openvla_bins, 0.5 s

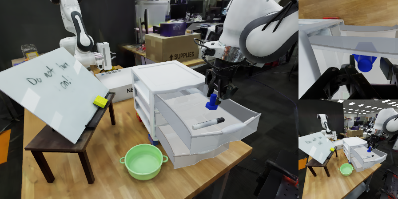R 248 -5 645, -4 78 63, 37 60 -71, 48. Camera 594, -4 -87 -49

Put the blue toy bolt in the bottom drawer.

129 128 128 128 128 127 12
